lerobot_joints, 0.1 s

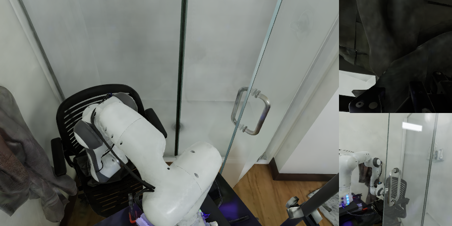R joints 19 77 -6 -101 2 206 10, 610 133 -103, 47 5 -88, -10 99 0, 16. Camera -219 171 1043, 59 -34 -73, -50 -87 0
{"j1.pos": 19.1, "j2.pos": 77.0, "j3.pos": -5.8, "j4.pos": -101.2, "j5.pos": 2.1, "j6.pos": 205.6, "j7.pos": 10.0, "grip.pos": 19}

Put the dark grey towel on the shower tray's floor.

{"j1.pos": 18.9, "j2.pos": 61.9, "j3.pos": -5.5, "j4.pos": -116.7, "j5.pos": 0.8, "j6.pos": 205.3, "j7.pos": 9.5, "grip.pos": 0}
